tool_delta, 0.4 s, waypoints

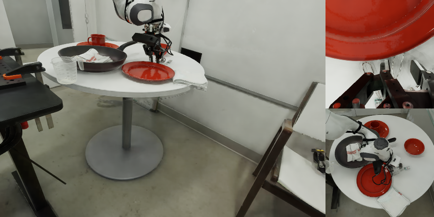R -10 288 994, 13 97 22, -85 0 52, 37. Camera 307, 6 51 86, 99 -13 0

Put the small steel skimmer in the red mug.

R495498512500500499499
